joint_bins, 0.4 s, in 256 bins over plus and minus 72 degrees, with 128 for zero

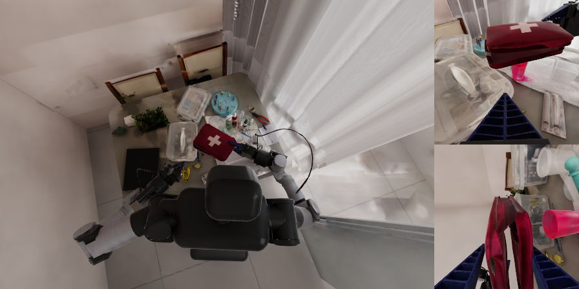R joints -7 -40 20 -101 -128 41 -96, 367 -48 190, 48 88 -8, -5 -6 -100, 62. L joints 44 72 -12 -133 39 -18 94, 257 203 179, 75 -59 -29, -62 -78 0, 0. Camera 34 20 1237, 30 0 -95, 3 -100 0

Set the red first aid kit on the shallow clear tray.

165 135 113 107 127 113 117 55 128 128 128 128 128 128 128 1
